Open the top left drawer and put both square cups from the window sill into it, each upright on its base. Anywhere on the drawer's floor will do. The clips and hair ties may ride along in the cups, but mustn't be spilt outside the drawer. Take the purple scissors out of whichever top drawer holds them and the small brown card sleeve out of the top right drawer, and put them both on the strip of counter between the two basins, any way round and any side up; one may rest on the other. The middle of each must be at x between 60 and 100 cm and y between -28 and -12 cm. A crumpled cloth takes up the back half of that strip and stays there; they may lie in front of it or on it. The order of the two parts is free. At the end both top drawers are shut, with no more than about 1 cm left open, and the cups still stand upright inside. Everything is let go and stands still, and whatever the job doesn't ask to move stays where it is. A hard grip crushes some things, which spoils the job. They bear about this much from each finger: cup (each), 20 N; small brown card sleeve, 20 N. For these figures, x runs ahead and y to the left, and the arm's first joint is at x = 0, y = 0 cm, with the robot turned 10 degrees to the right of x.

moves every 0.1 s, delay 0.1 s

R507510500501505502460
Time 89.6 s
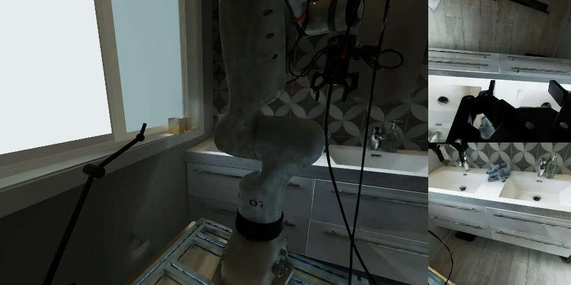C513 R609508430497600504404496528084e524444344

R514520499503510504460
R522530499504515507460
R527537500506518508460
R529539500506520508463
R530539501506521508472
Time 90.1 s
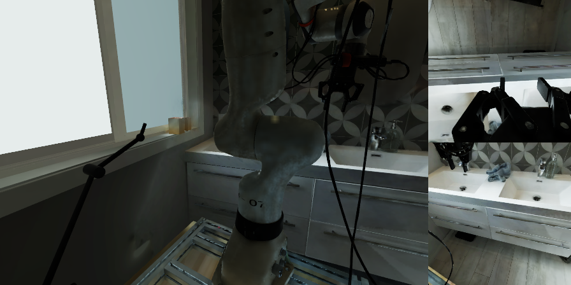C513 R614516429492599508409489540049e527444347

R529538502506521508481
R529537502507521508490
R529537502507521508500
R529537501506521508500
R530537501506521508500
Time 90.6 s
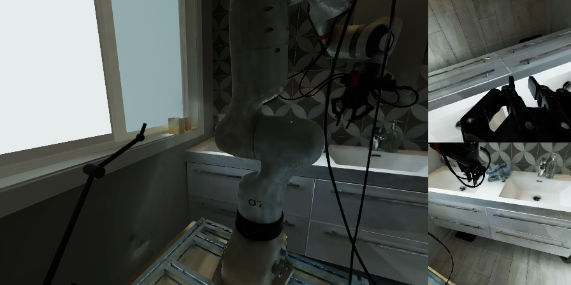C513 R624530428484597518424477560025e534443354

R530537501506521508500
R531538501506521508500
R531538501505521508500
R532537501505521508500
R533536501505521508500
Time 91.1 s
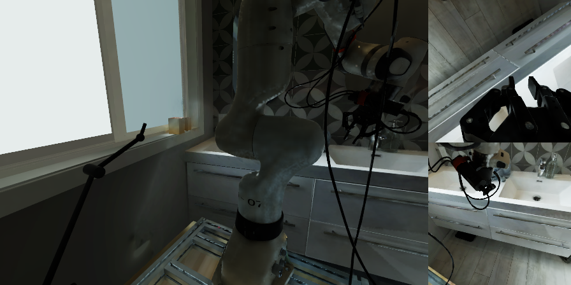C513 R632543428479594528442465574025e541444362

R534536501505521507500
R536535501505520507500
R537535501505520507500
R537535501505520507500
R538536501505519507500
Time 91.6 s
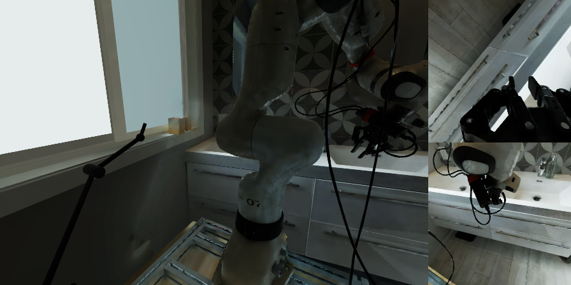C513 R642559428478589541469454583025e552448372

R538537501504519507500
R538537502504518507500
R538538503504518507500
R537538505504518507500
R536538506505518507500
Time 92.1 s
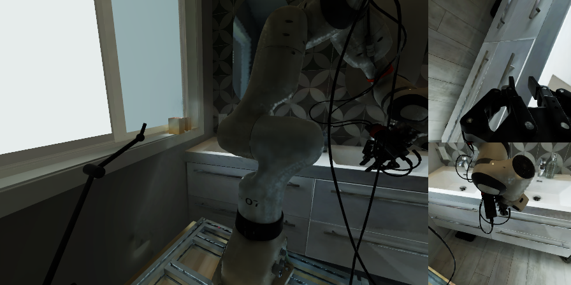C513 R652573428480584551494447585025e563455381

R536538509505517507500
R535538510504516507500
R528526509503512505500
R525524509503511504500
R524520510503510504500
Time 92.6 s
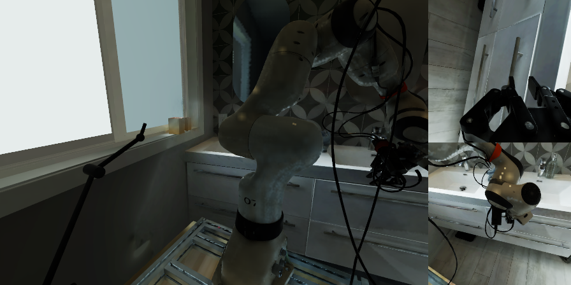C513 R661587429484580558514444582025e574464387

R523518510503510503500
R520514508502508502500
R518513507502507502500
R517511507502506502500
R516509507502506501500
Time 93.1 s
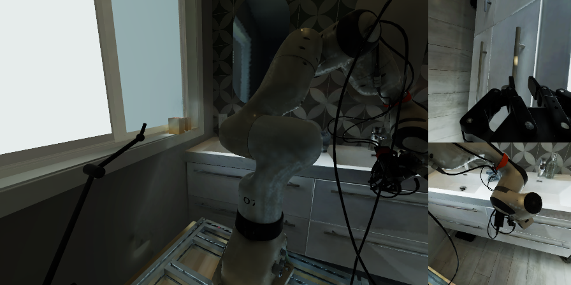C513 R665593431486578561523443579025e579469389

R515508506502506501500
R515507506502506501500
R514507505502505501500
R514507505502505501500
R513506505502505501500
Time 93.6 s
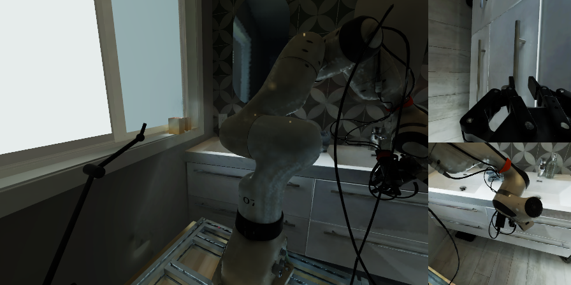C513 R668597432487577562527442577025e581472390

R511503505502504501500
R510501504501503500500
R509499504
R509498504
R508498503
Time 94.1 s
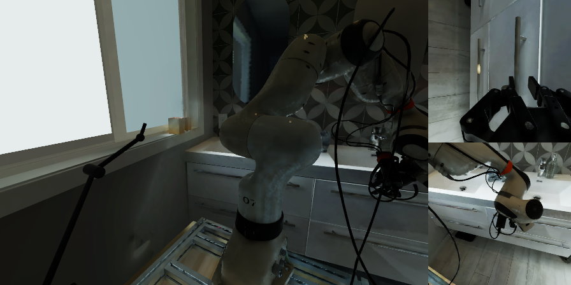C513 R669598432487577563529442576025e583474390

R507499502
R504500501
R502501501
hold
hold
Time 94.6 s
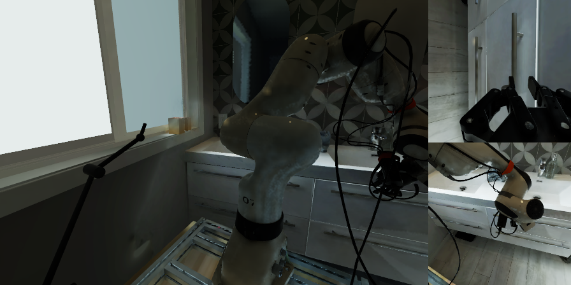C513 R671598433489576564530442575025e584474390

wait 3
R499509506
R498519513
R498525517
R498529519
R499525516
R500520513
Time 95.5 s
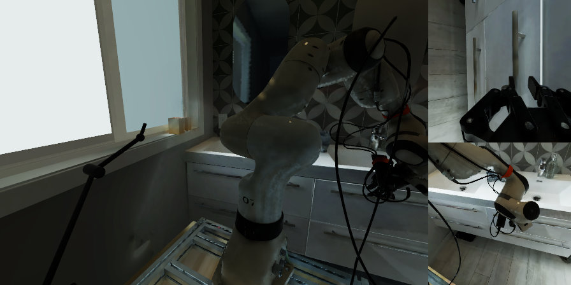C513 R670604438489576564532442575025e585477392

R500516511
R500513510
R499513510
R499513510
R499514510
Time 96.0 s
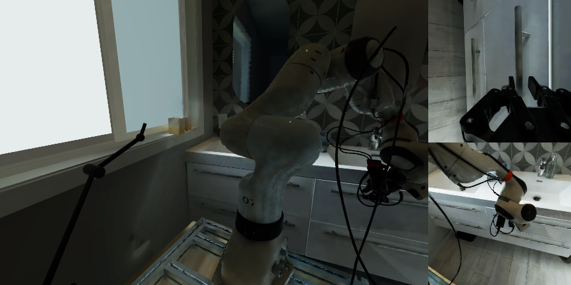C513 R669609442489576564533442575025e587481394

R499515509
R499513506500498498500
R499512503500498498500
R499508501500498498500
R500504500500497497500
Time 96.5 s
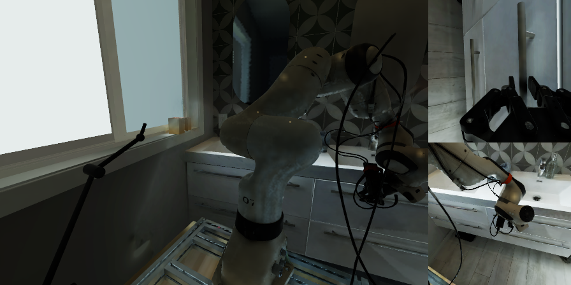C513 R669614445488576564533442574025e588484396

R500502500500497497474
R500501501500497497474
R500501500500498498477
R498503498499498498486
R498503497499498498487
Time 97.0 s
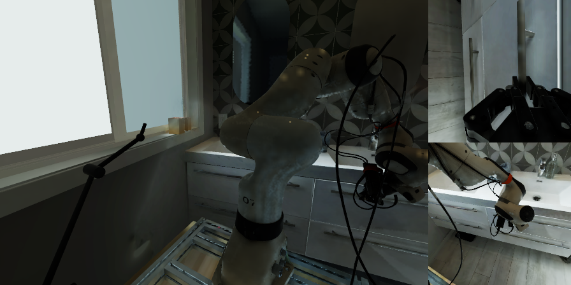C513 R669614446489576565533442574013e588485396

R498503497499498498487
R498503497
R498503497
R498503497
R498503497
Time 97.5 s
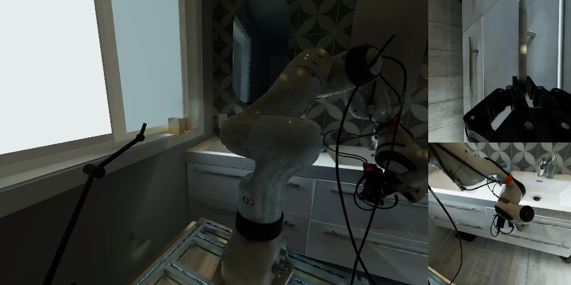C513 R669614446489576564530441575013e588485396

R493503486
R488503474498500501490
R483502461
R478502449497500502490
R475502440496500502490
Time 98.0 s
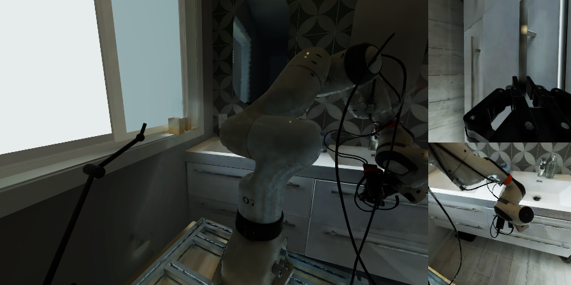C513 R668615443489576564529441575013e588484396

R473502436496500503490
R472502435496501503490
R473502436496500504490
R473502437496500504490
R474501438496500504490
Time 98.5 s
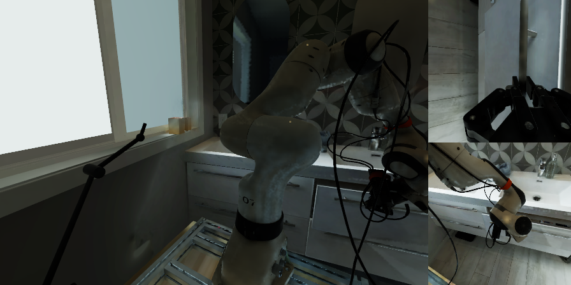C513 R662615428490577562530442576013e586478392

R474501439496500504490
R475501439496500504490
R475501440496500504490
R475501440497500504490
R475500441497500503490
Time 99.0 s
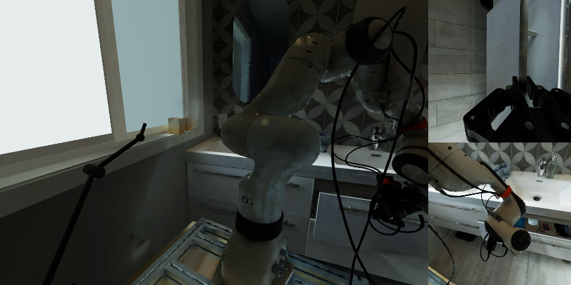C513 R655615409488579560530445578013e585473386

R476500441497500503490
R476500442496500503490
R476500442496500503490
R477500443496500504490
R477500443497500504490
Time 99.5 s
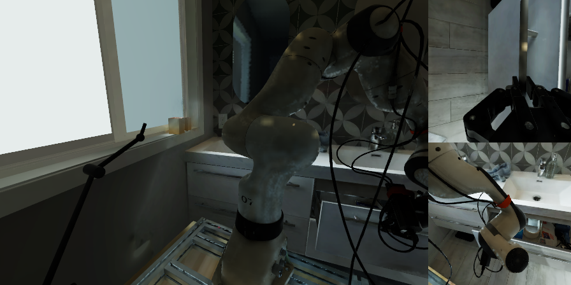C513 R648615392488581558531448580013e584470381

R477499445497500503490
R478499446497501503490
R486497466498501503514
R495495486498501503513
R502484492499500502513
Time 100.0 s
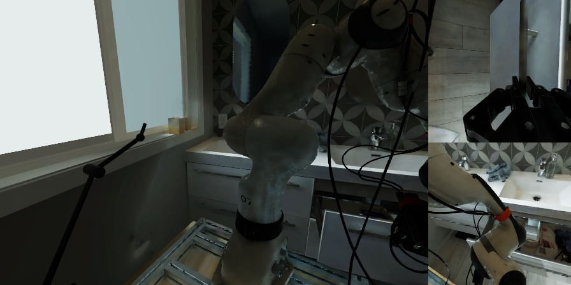C513 R641615376487582555532451581017e584468377

R507472495500500502506
R511459493
R512448491500501502500
R512444502497502502540
R511444516494503502540
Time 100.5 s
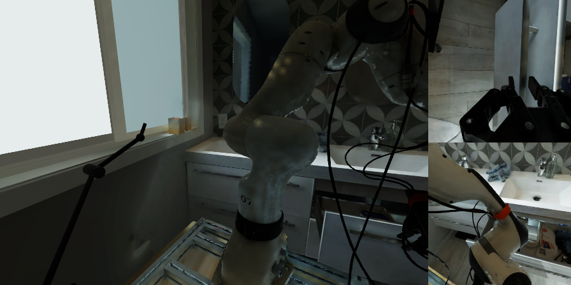C513 R643609370486584552530454583027e581465375

R507453534491504502538
R503464544488504502529
R499473549486504501521
R497477548486504501512
R497478545486505501500
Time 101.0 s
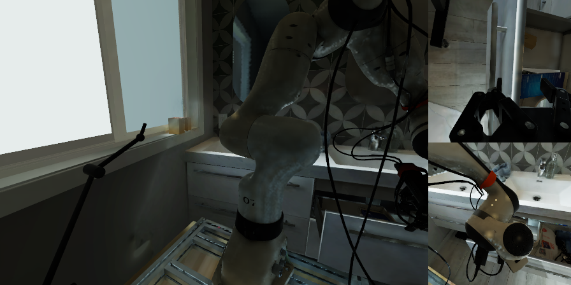C513 R648598382488591539531466589065e570458378

R498478542486506501500
R500477540486506500500
R500477540486506500500
R500481527490505500500
R501482525491505500500
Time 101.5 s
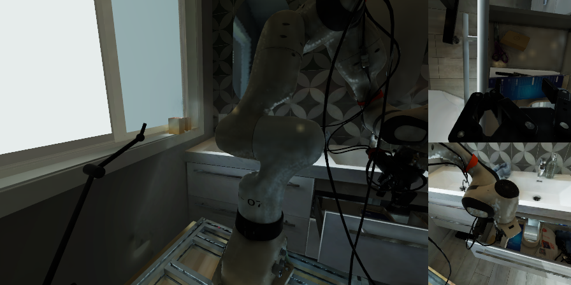C513 R648593399490597521532483593067e562455384

R503483520491505500500
R505483520491505500500
R505484517494505500500
R505485515494505500500
R505487511495505501500
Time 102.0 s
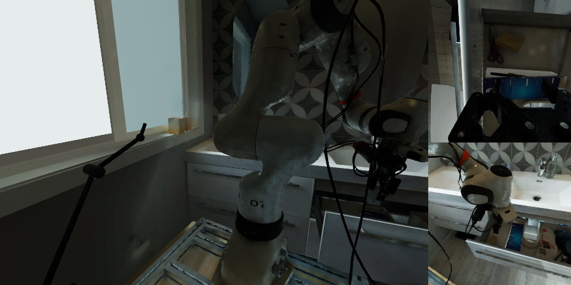C513 R648591408492599512533492594067e559455387

R505487509495504501500
R505488509495504501500
R504489509495504501500
R504490509495504502500
R504491508494504502500
